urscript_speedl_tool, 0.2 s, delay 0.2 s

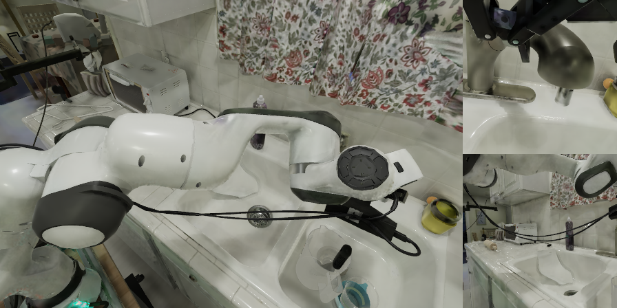R 384 509 381, 55 72 43, 75 -19 -63, 88. Camera 687, 0 70 71, 100 0 0

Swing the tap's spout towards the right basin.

speedl(in_tool([0.029, 0.011, -0.169, 0.00, 0.00, 0.00]), a=5)
rq_move(1)
